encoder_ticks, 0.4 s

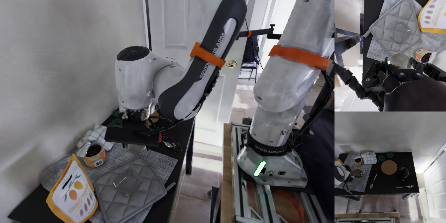R joints -29 -5 50 -154 -17 157 111, 427 137 132, 18 -11 -98, 95 26 15, 76. Camera 182 498 547, 27 -80 -54, -95 -30 -3
1713,1989,2615,301,1856,3839,3307,76

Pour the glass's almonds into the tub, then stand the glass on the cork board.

1756,2202,2674,467,1450,3576,3649,36
